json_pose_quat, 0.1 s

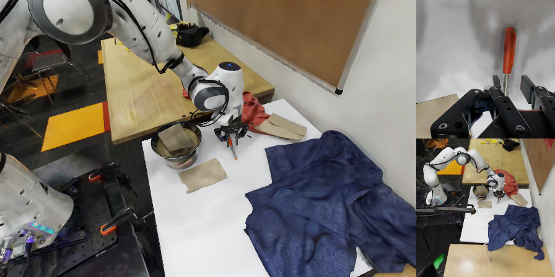R 653 -10 34, 0 -1 -100, 93 -36 0, 34. Camera 299 -502 683, 32 63 -71, 85 -52 -9
{"arm": {"position": [0.653, -0.010, 0.034], "rotation": [0.002, 0.825, 0.565, -0.003], "gripper": 0.034}}

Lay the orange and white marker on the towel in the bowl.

{"arm": {"position": [0.654, -0.010, 0.026], "rotation": [0.000, 0.825, 0.565, 0.000]}}
